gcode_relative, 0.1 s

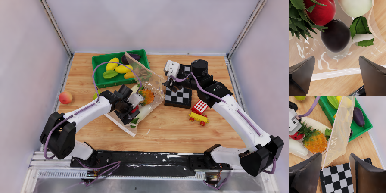R 305 -62 315, 49 79 -36, 85 -34 41, 46. L 220 137 83, 22 -28 -94, -80 -60 -1, 76. Camera -173 29 959, 51 0 -86, 1 -100 1

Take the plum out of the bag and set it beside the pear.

T1 G91 G1 X0.0 Y0.0 Z0.0 A0.0 B0.0 C0.0 S45.0
T2 G91 G1 X0.5 Y-0.6 Z-3.8 A0.1 B0.1 C0.0 S75.9
